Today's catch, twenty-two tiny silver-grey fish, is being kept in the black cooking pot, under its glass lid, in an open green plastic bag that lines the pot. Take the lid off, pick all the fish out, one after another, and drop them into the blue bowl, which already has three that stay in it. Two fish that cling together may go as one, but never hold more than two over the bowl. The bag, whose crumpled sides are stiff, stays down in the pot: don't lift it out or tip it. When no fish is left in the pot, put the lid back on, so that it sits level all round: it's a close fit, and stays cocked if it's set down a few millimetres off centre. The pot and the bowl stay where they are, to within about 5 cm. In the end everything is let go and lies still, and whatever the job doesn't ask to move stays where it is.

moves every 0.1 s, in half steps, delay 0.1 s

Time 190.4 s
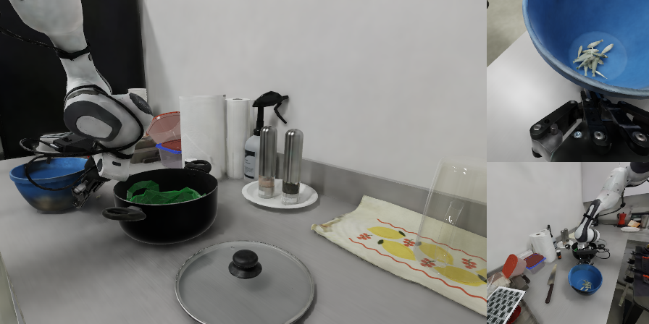C517 R386590437440579510517500598007e398444364

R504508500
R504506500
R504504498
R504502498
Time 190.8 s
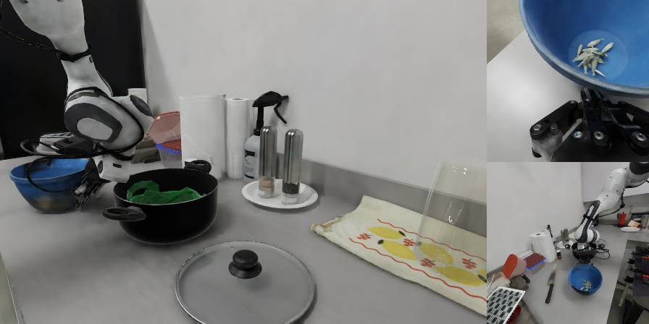C517 R386591437440579510517500598007e399445365

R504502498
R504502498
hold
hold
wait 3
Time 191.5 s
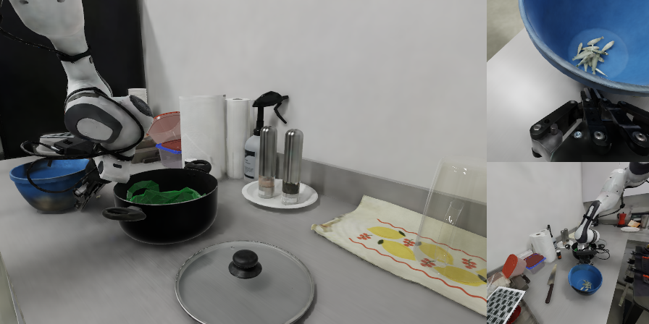C517 R387592437440580510517500598007e399445365

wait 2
R506500499500500498500
R510502499500500496500
R516502496499496492500
R520502496497492488500
R521502494496484484500
R523502493496478482500
